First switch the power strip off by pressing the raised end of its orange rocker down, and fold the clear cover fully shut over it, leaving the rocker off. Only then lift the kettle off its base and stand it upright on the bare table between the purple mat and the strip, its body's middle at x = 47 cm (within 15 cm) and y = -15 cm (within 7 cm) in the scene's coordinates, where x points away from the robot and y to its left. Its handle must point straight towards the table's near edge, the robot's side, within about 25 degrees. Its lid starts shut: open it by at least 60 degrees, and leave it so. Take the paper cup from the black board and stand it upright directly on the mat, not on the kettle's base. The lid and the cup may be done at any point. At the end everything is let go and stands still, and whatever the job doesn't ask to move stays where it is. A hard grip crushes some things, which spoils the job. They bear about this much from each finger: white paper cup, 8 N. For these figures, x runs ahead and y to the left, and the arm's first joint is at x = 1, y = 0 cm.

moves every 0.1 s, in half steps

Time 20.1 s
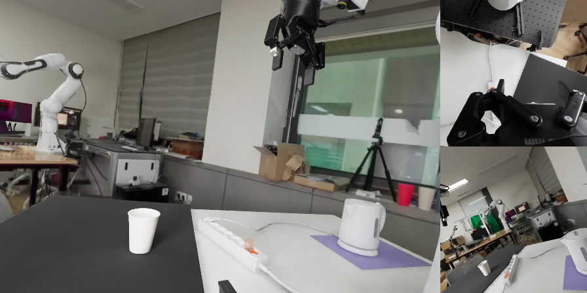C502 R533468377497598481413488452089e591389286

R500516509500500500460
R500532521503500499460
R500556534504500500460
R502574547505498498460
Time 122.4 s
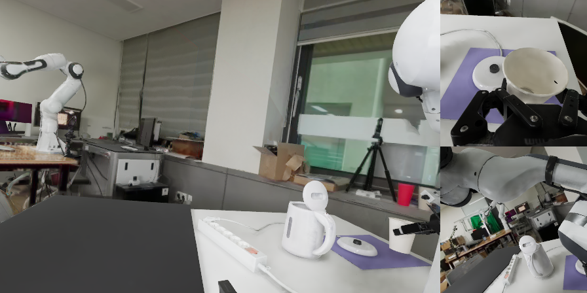C502 R670565470467553578593503537077e616443384

R514540517511500497500
R514534517511500497500
R513526514508500498500
R511522513508500498500
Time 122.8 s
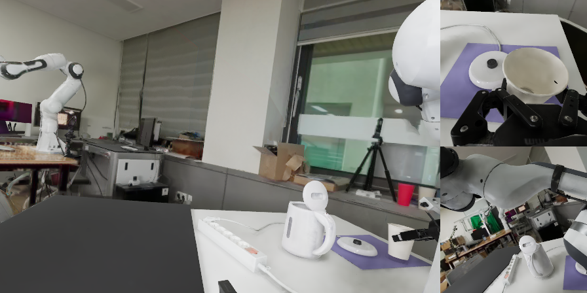C502 R671570471467553578593503538077e618448385

R512520511508500498500e524524490
R512520511510500499500e524524490
R512514511508500498500
R512516507509500496500
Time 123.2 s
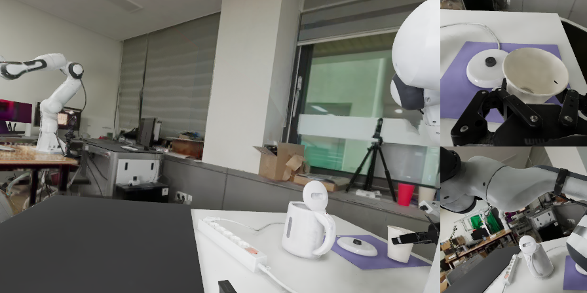C502 R671572471467553578593503537078e619450385

R510516508507500495500
R508520507506500497500
R509516509508500498500
R509512509508500498500
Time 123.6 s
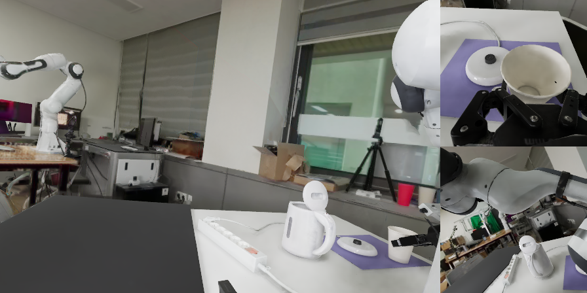C502 R671574471467553578593503538078e619452385

R511506508508500498500
R511502508508500498500
R510500508508500498500
R508500507508500498500
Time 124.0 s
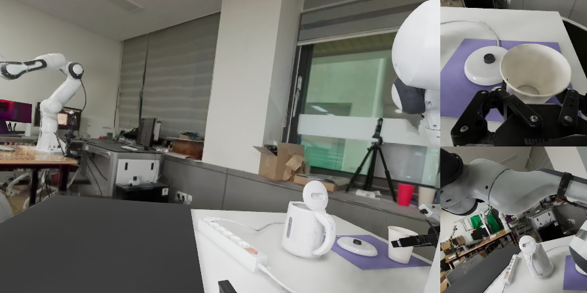C502 R671575472467552578593502538078e620453384

R506502506506502497500
R504502505
R503502504
hold
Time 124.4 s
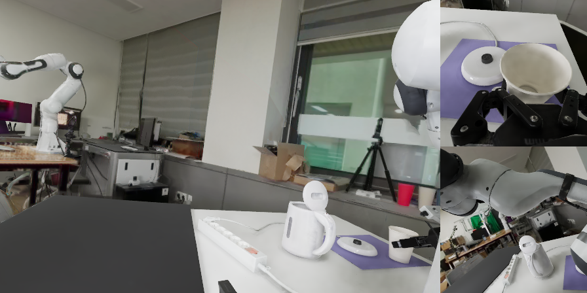C502 R672575472468551580593500537078e621454384

hold
hold
hold
hold
R499500497500500500511
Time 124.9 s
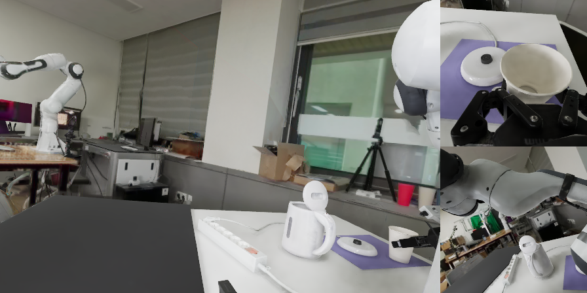C502 R672575472468550580593500537079e621454384

R498500499500500500511
R498500499500500500509
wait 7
R504492484
R511484472
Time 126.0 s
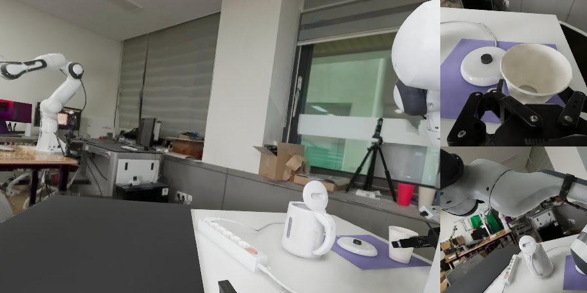C502 R672575472468551580593500537089e621453384

R518472455
R523458442
R520444434
R518436430
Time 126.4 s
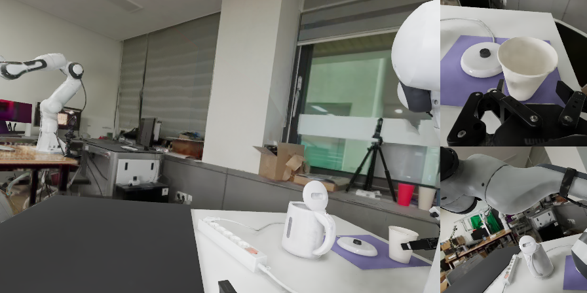C502 R677573466470551580593499536089e622450383

R511426431
R507418433500496504500
R501406444500494504500
R497398451500494504500
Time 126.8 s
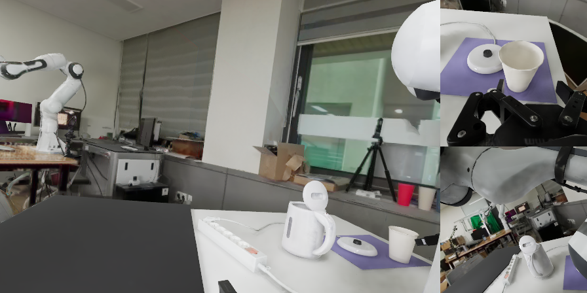C502 R681564458470551580593498536089e623443380

R492408461500496504500
R488422468500496504500
R482446474499498506500
R481466481499496506500
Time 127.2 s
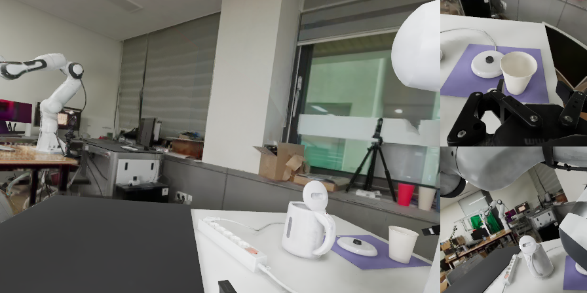C502 R682555455470551581593498536089e622436378

R479478484499496506500
R483484486499496506500
R483484489497496505500
R485484490498496504500
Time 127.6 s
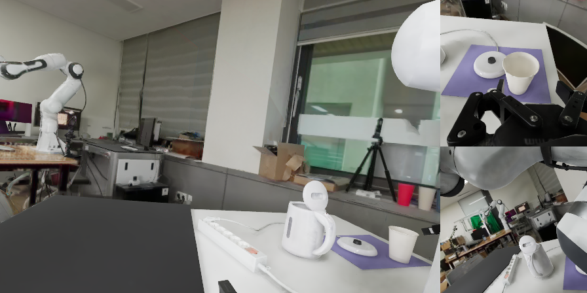C502 R681555454469550581593499537089e622435377

R489484492
R492486493
R496492495
R496498498
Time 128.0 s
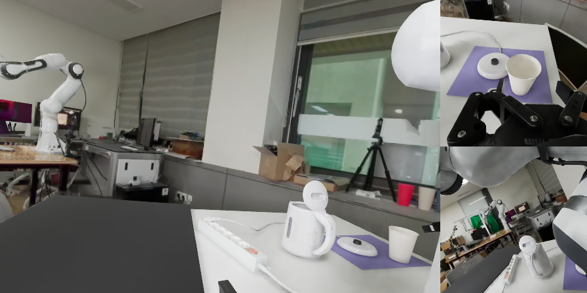C502 R680553453468550580593499538089e622433377

hold
hold
R502504501
R504502502
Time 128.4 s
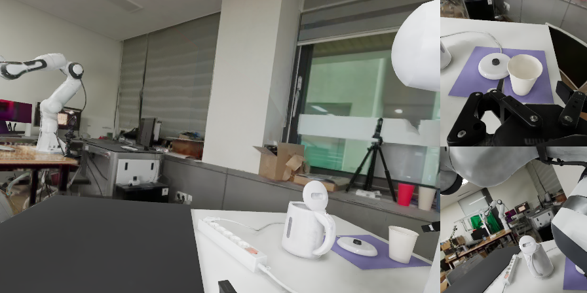C502 R679553453468551580593500538089e621433377

R504502502
R504502502
R504502502
R504502502
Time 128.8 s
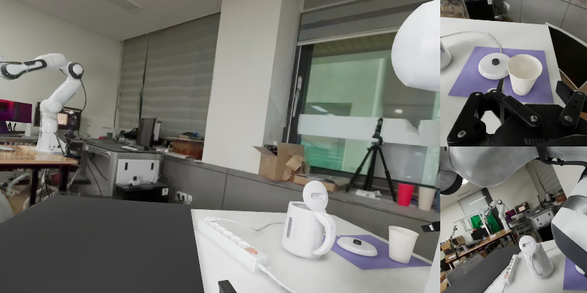C502 R680553453468551580593500538089e621433377

R504502502
R504502502
R504502502
R504502502
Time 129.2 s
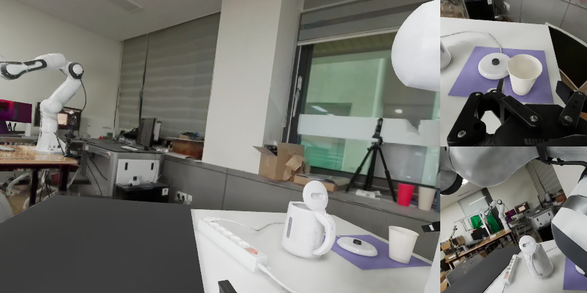C502 R680553453468551580593500537089e621433377

R504502502
R504502502
R504502502
R502504501
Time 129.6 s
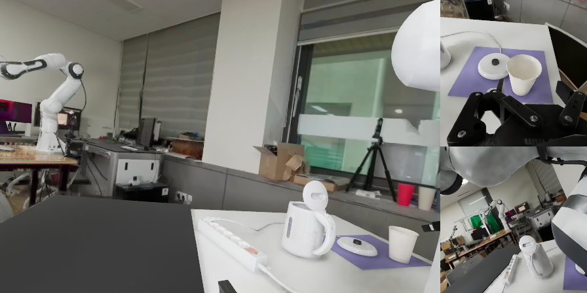C502 R680553453468551580593500538089e621433377

R502504501
R502504501
R502504501
done
